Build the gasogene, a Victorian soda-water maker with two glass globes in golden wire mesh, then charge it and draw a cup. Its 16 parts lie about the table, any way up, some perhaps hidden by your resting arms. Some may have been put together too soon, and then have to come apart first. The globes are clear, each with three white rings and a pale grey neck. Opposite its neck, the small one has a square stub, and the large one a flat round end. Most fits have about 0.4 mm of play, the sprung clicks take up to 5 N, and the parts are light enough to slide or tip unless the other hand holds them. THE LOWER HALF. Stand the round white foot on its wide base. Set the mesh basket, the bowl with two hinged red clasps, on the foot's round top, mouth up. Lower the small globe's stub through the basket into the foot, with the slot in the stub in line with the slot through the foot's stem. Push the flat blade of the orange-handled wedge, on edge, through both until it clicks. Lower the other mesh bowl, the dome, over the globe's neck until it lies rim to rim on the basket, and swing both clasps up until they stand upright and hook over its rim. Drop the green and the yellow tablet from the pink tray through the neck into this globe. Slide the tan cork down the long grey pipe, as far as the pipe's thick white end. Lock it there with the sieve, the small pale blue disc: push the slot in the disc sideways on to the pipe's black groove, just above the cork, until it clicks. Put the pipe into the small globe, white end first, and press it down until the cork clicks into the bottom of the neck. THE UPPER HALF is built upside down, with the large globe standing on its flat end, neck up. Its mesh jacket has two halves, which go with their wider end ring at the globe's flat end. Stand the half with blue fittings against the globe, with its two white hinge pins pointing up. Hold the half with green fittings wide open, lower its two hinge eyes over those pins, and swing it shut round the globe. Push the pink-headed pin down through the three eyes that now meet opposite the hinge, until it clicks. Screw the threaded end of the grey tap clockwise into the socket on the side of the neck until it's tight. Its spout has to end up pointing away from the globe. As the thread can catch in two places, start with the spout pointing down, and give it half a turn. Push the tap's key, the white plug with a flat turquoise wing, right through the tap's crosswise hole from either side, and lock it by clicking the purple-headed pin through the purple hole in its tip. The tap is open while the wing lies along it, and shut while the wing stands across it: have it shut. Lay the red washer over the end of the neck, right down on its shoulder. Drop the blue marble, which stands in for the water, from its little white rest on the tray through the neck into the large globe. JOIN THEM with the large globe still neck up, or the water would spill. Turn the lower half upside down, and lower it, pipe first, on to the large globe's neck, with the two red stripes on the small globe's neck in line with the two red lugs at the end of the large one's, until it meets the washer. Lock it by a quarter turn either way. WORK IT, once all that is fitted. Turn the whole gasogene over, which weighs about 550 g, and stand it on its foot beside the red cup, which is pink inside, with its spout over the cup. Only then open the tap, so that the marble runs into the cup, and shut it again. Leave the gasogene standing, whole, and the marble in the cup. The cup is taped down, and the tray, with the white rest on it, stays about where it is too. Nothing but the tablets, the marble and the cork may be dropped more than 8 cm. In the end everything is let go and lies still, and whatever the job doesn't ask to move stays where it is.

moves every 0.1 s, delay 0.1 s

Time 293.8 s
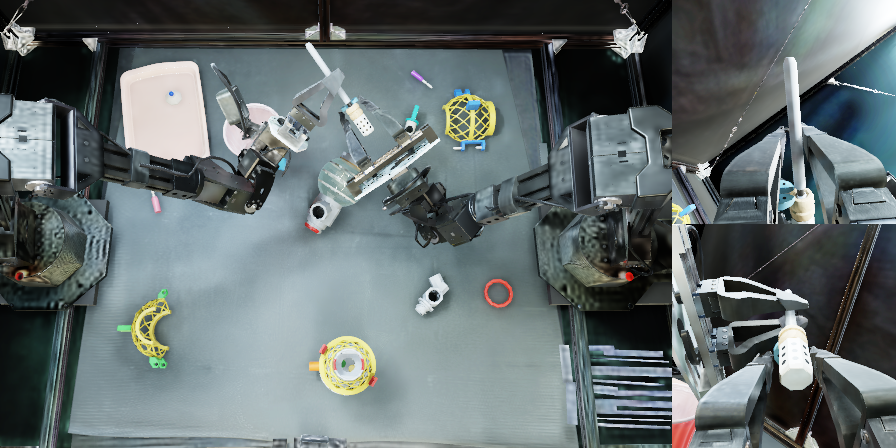C574 R508677347442457569581465547026 L506668355559452565498419442005

R500500503
R500501504
R500501504
R500501504
R500501504
R500501503
R501501503
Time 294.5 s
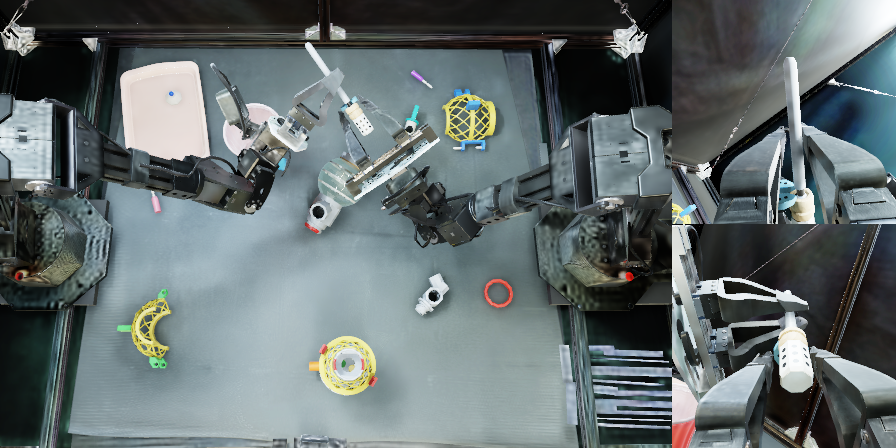C574 R508677347442457569581465547026 L506668355558452565498418442005

R501501503
R500501502
R500501502
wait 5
R501500500
R501499500
R501498499
R502497499
R501495497
R501494496
R501495495
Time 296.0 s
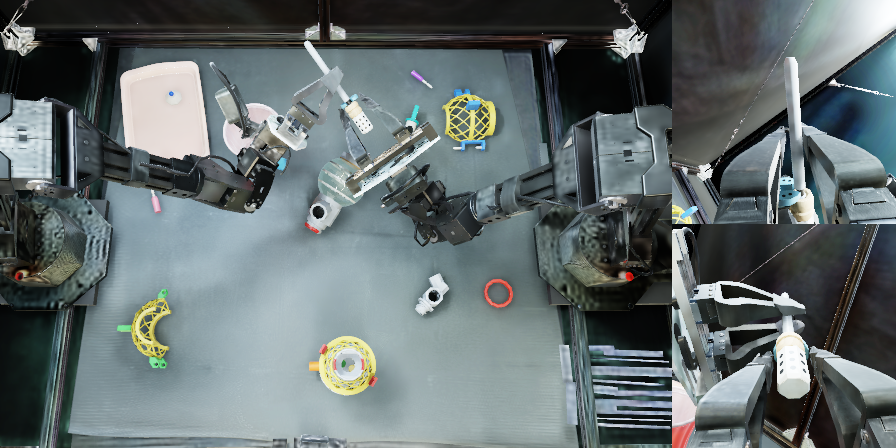C574 R508675348443457570582465546026 L506668356558452566498418442005

R500494493 L501499498
R501493493
R501493493
R501494495
R501495495
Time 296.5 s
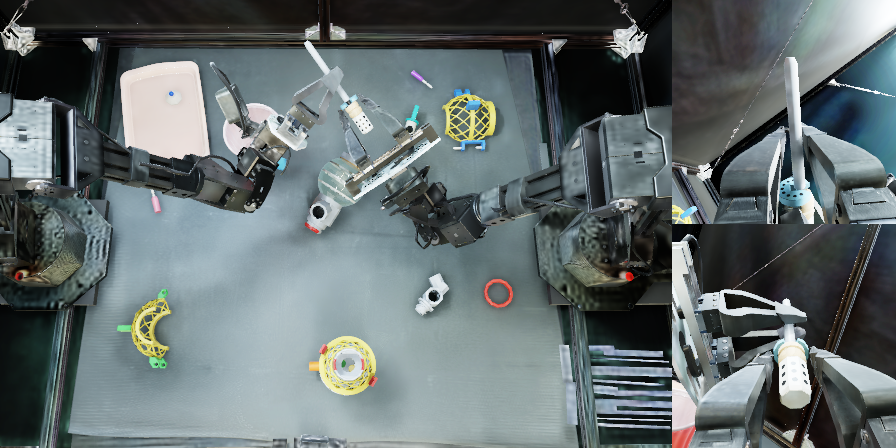C574 R508673346442458570581465546026 L506668355558452566498419442005

R501498497
R501498497
R501498497
R501498498
R501498498
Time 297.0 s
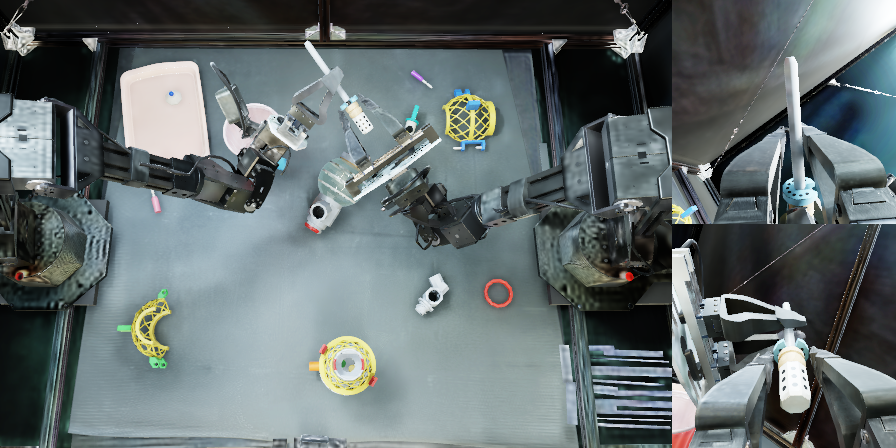C574 R508673346442458570582465546026 L506668355558452566498419442005

R501498498
R501498498
R501498499
hold
hold
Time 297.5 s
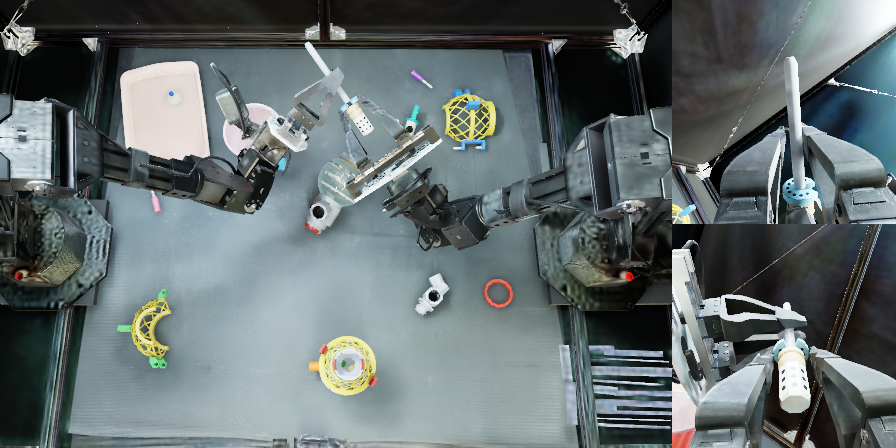C574 R508673345442458570581465547026 L506668355558452565498419442005

hold
L499500501500499500514
L499500501500499500509
L500500501501499500506
R499504500
R499504500
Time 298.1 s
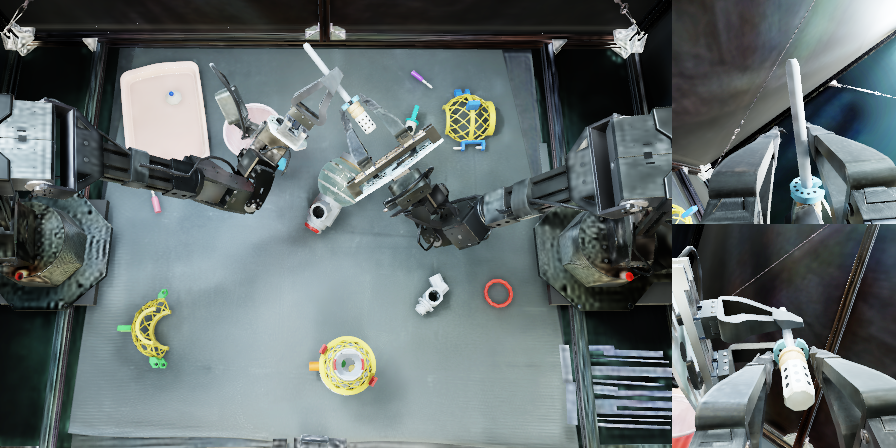C574 R508672345442457570582466547026 L506668355558452566498418442014

R499503500
R499503500 L501500499500503501500
R499503500 L501500499500504502500
R499503500 L501501497499508505500
R499503500 L500501497499511507500
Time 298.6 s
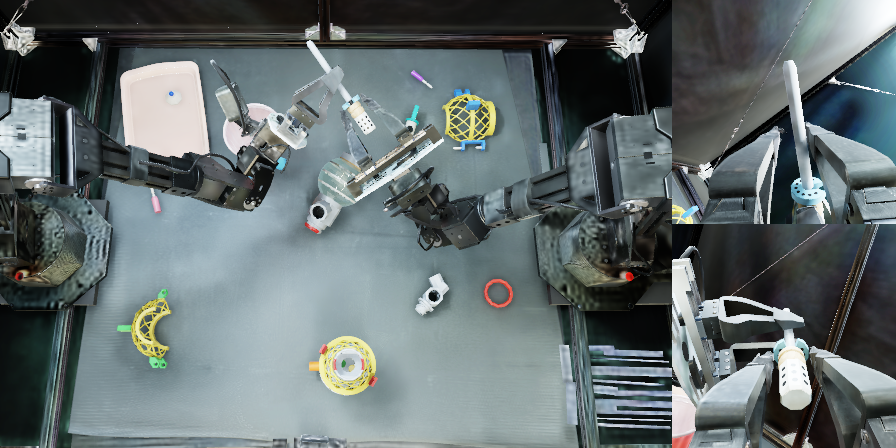C574 R508672345443457570582466546026 L506668355561453564498419442014

R499502500 L499500496499514509500
R499502500 L499500496499515509500
L498500496499515509500
L498499495499514509500
L499499495499511507500
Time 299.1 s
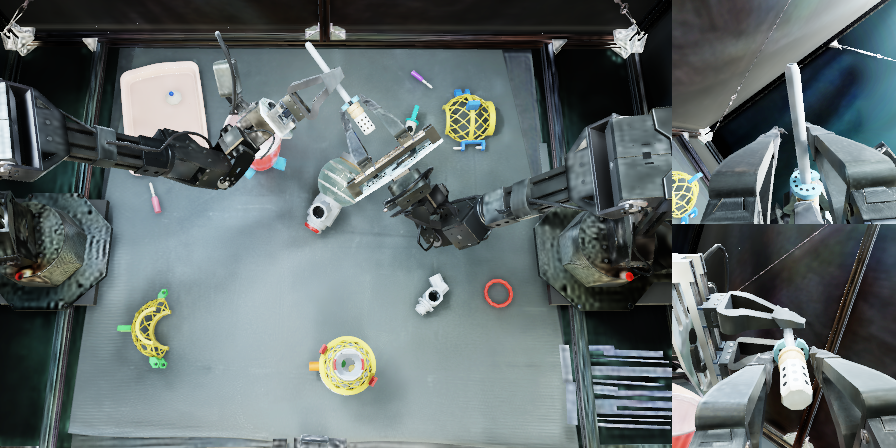C574 R508672345442457570582466547026 L506669355577462551497417444014

L499500495499508505500
L499500495499505503500
L499499496500503501500
L498499496500502500486
L498498497499501499486
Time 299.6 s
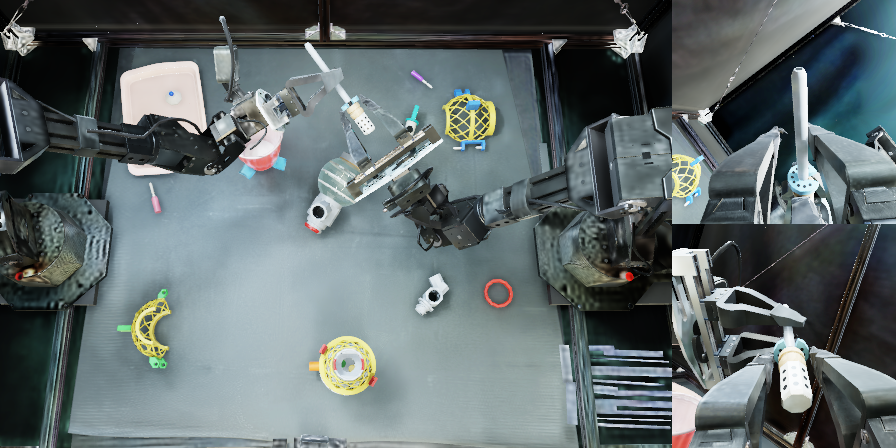C574 R508673345442458570581465547026 L506669354583467544497417444005

L498499498499500500495
L499501498
L499501499
hold
hold
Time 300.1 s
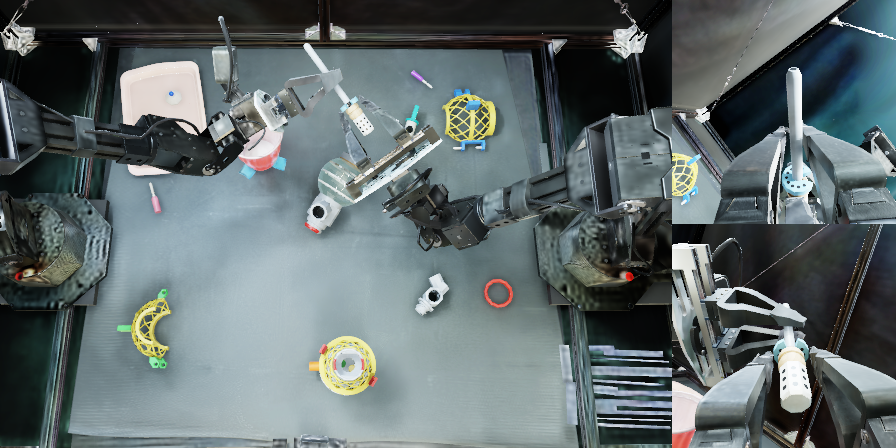C574 R508673345442458569581465547027 L506669353583467544497417445004

R501499502
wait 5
R500499500500500500517
R500500500500500500517
R500500500500500500515
hold
R501503497
R503504495
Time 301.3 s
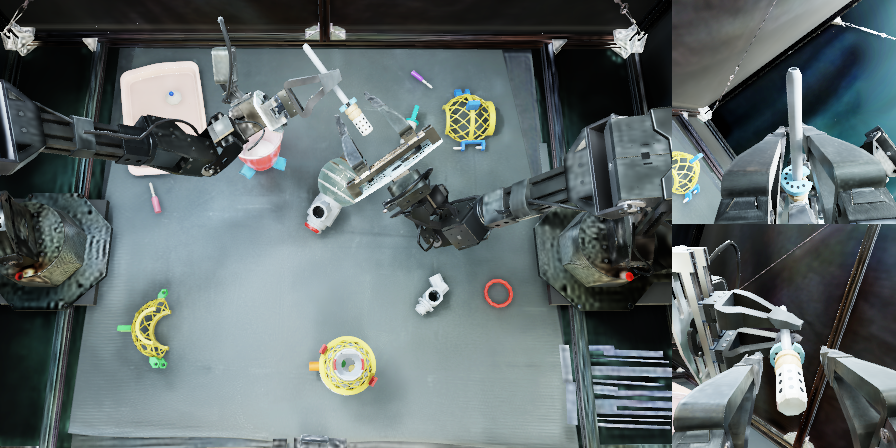C574 R508673345442457570582465546042 L505669353583468545498416445004

R509507489
R511510485
R511511483
R509510486
R507510489
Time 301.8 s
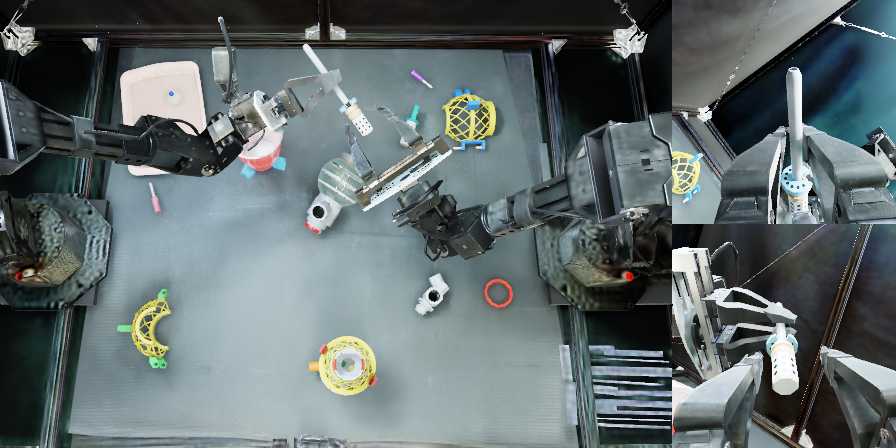C574 R512674341443457570582466546043 L505669353583468545498416445004

R506509491
R506509491
R506509491
R505509491
R505509492
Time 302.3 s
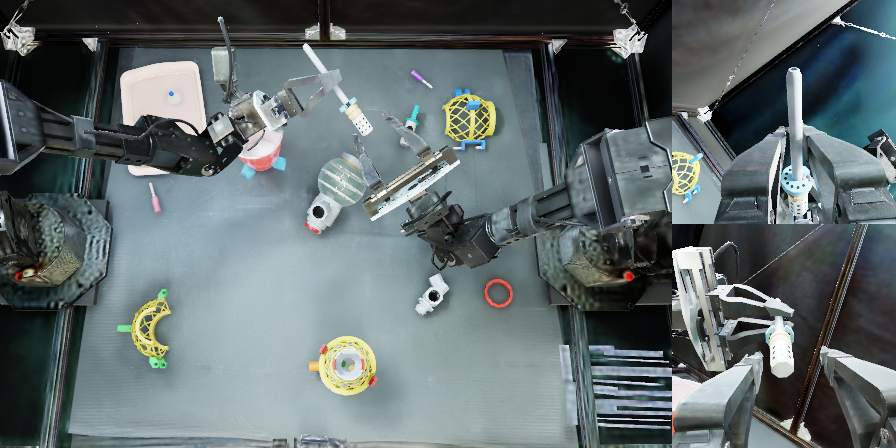C574 R515676339443457570582466546043 L505669353583468545497417445004

R504507494
R502506495
R501506497
R500506497
R500506497
R500505497
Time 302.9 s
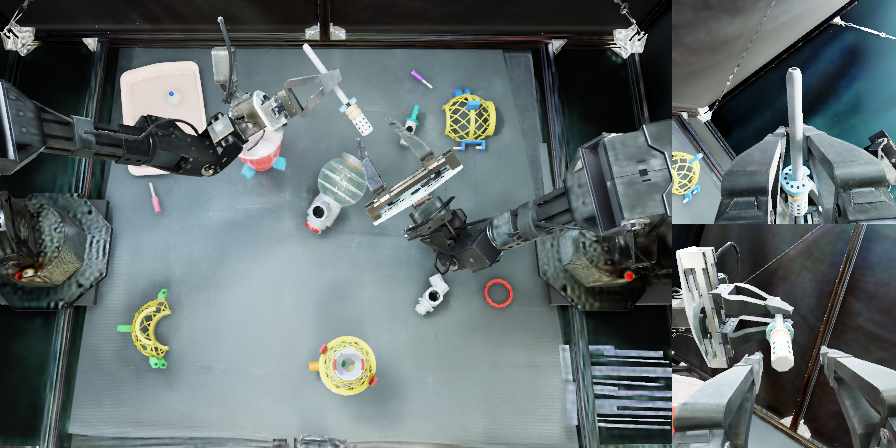C574 R516677337443457570582466546043 L505669353583468545497417445004

R500504498
R500503499
hold
hold
hold
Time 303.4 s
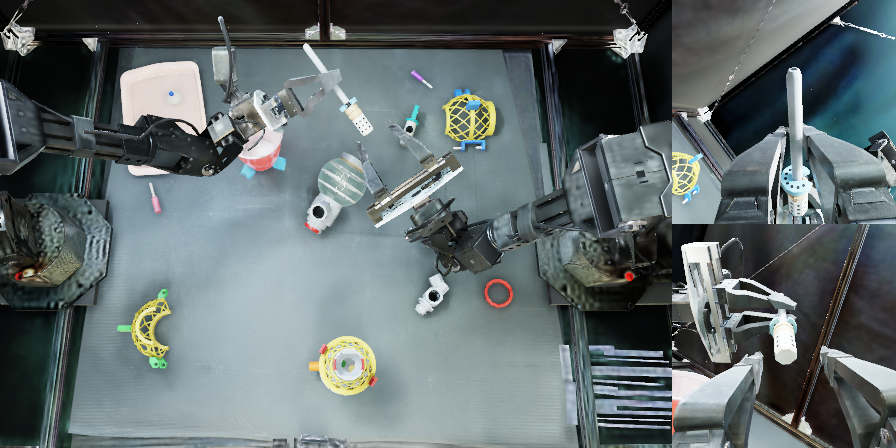C574 R516678337442458570582465546043 L505669353583468545497417445004

hold
R500503492499496500500
R501505483497493499500
R502510464494486497500 L500498492503502501497
R503514448491479495500 L501496483506504502497
R504516436488474495500 L502491461512509504497
R505517431487472494500 L502489442517512506497
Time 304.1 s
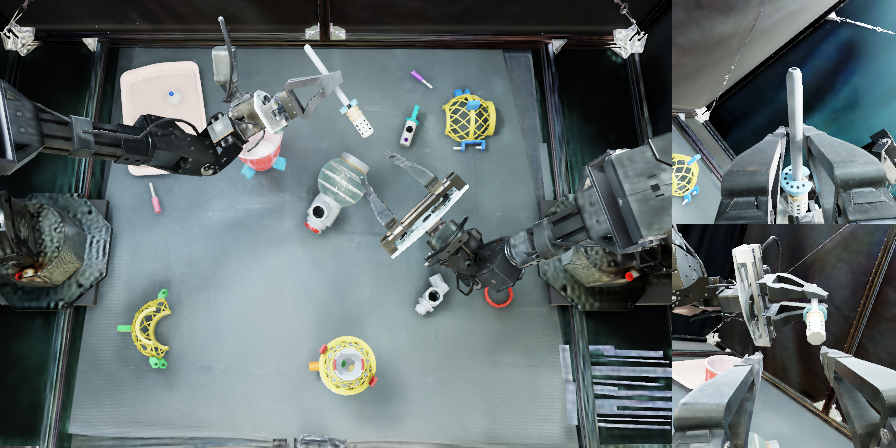C574 R516683323427466560569467564043 L506668351585467541497420441004

R505519429486471494500 L503490424521516507497
R505519428486470494500 L503493417523518508497
R504519429487471494500 L503498415524519509497
R505518431488472494500 L502502415525518509497
R505517436489474495500 L501507416525518510497
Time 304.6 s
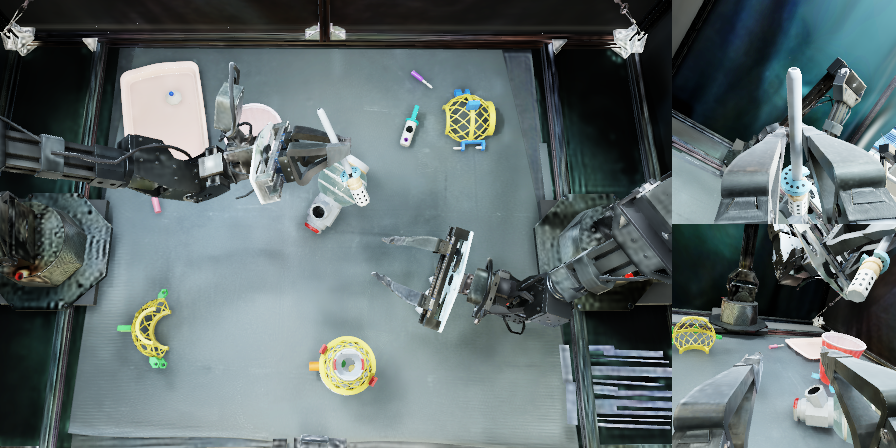C574 R518692292405484526529479593043 L508663321594468509488443419004

R504517440489476495500 L501509415524519510497
R503517446491478495500 L501511417524518509497
R502516449492479495500 L502510419524518508497
R495511459494484497500 L503509426522516507497
R489507466495488498500 L502510433520515506497
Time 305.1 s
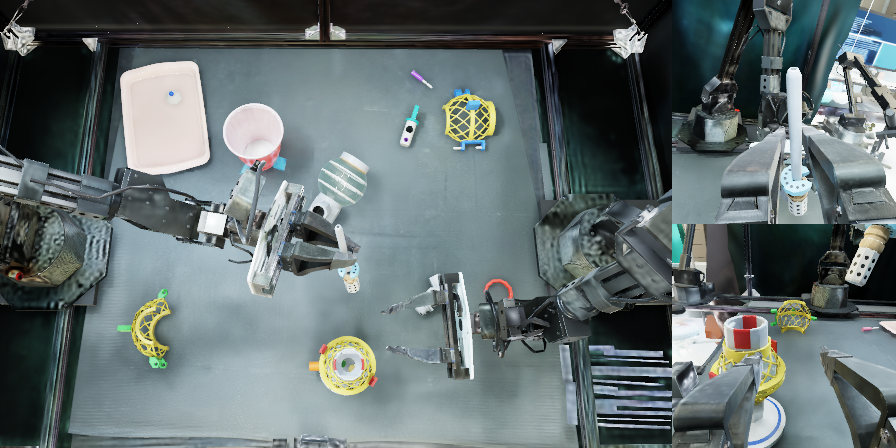C574 R520699268400493493493494600043 L510667286595486474471474408004

R486501479497493499500 L502511442517513505497
R485499489498497500500 L502514448515511505497
R488497497 L503518454513509506497
R492497501 L503518457512509506497
R495497501 L502516467509507505497
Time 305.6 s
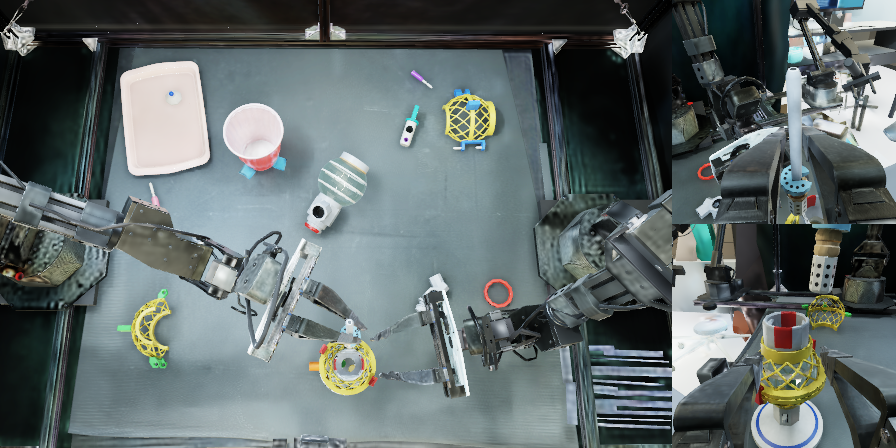C574 R517701260401495484484497599043 L511671264590502456456494410004

R495497501 L502513476507505503497
R495497501 L501509487504503502497
R495496501 L501507493
R496497502 L501505496
R498499501 L501505497
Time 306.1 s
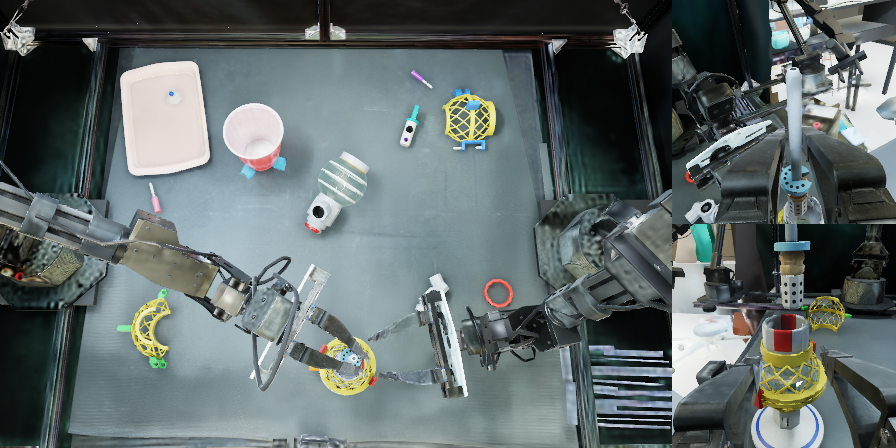C574 R516700260401494484484498599043 L512673257587508451451500413004

L501506497
L500503497
L500502497
hold
hold
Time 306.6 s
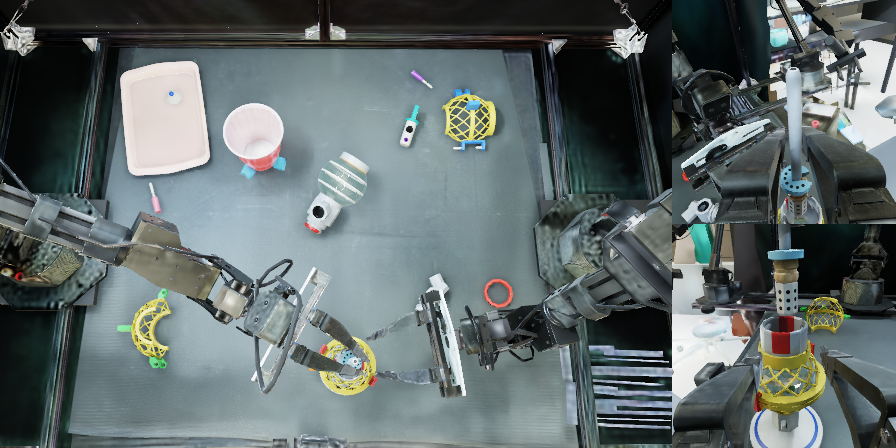C574 R516700260401494484485498599043 L512675256587509451451500413004

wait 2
L499503500499500500497
L499505500498500500497
L499505500
L498505500
L498506501
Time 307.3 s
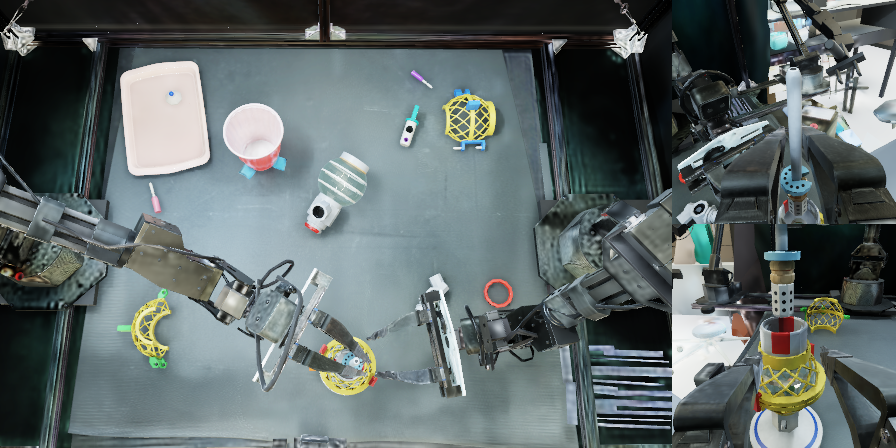C574 R516700260401494485485498599043 L512674256587507451451498413004

L498505501
L498505501
L498506501
L498505501
L498503501
L499502501
hold
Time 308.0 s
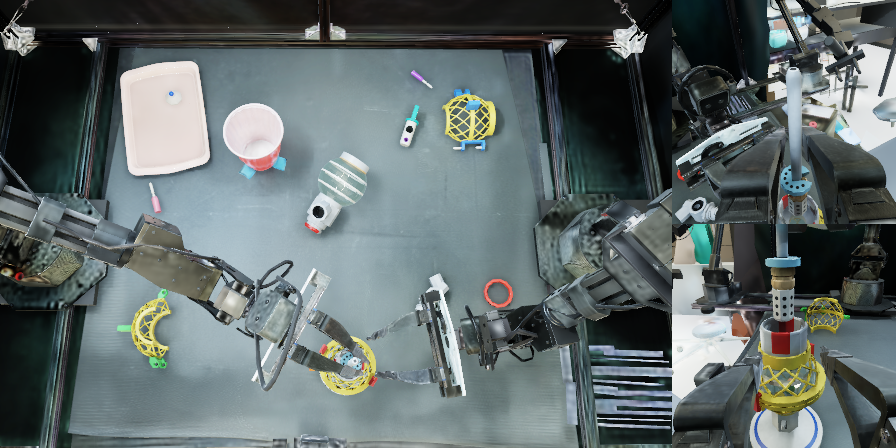C574 R516700260401494485485498599043 L512676256587508451451497413004

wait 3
L500502500
L501505500
L501510500
L501515500
L501516501
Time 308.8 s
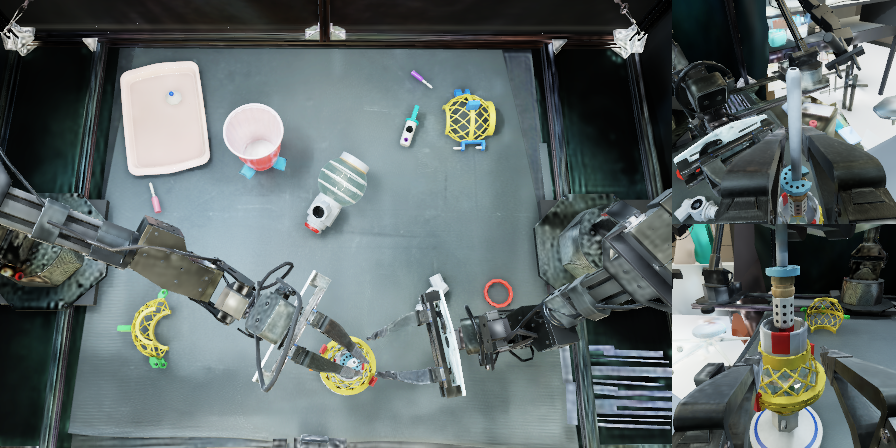C574 R516700260401494485485498599043 L512678256586508450450498413004

L500515501
L500511501
L500507501
L500505501
L501505501
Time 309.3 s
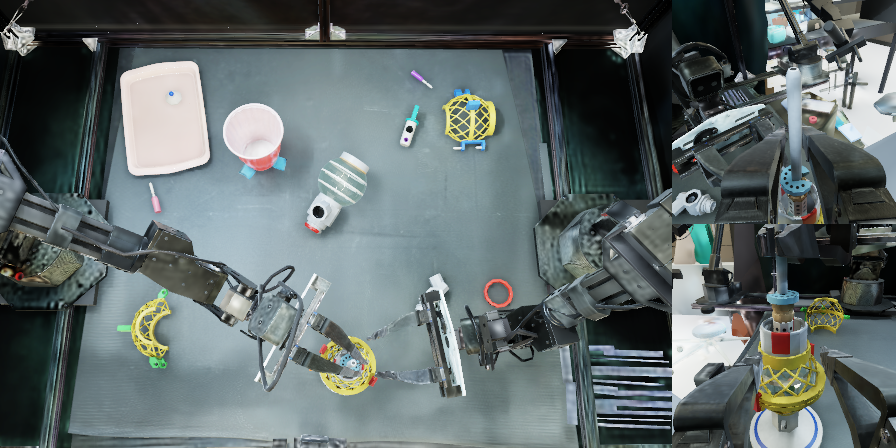C574 R516700260401494485485498599043 L512683256586508450450498413004

L501507501
L501509501
L500510501
L500511501
L500511501
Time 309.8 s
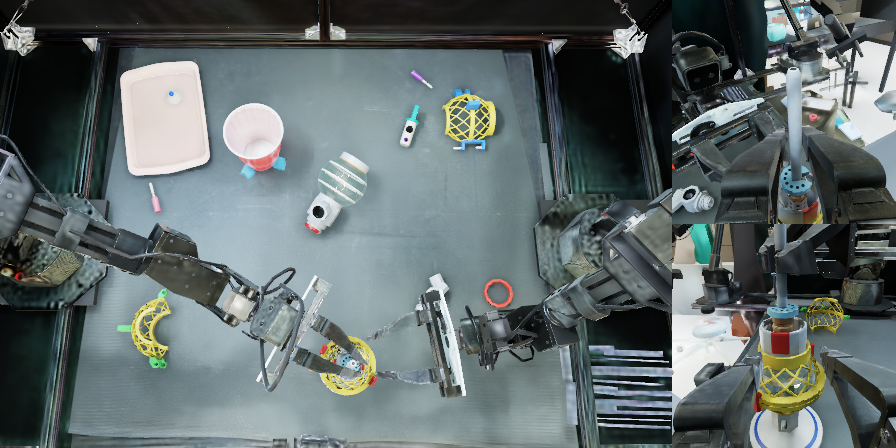C574 R516700260401494485485498599043 L512686256586508450450498413004

L500511501
L500511501
L500511501
L500511501
L501510501
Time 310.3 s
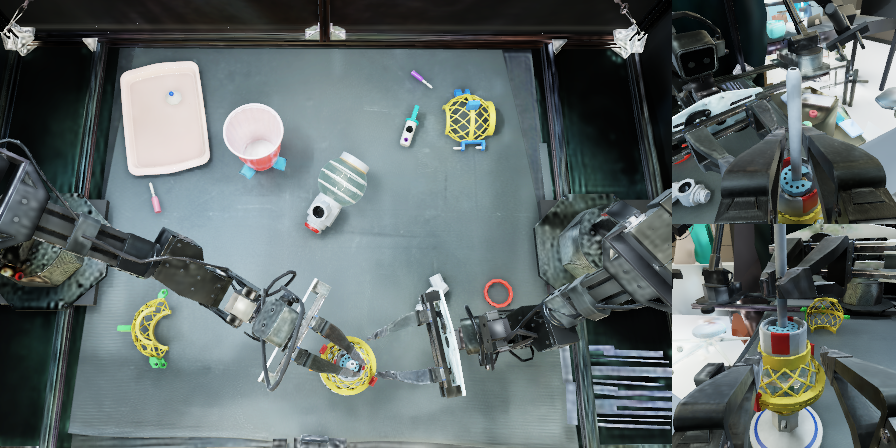C574 R516700260401494485485498599043 L512691256586508450450498413004

L501507501
L500507501
L500508501
L500508501
L500509501
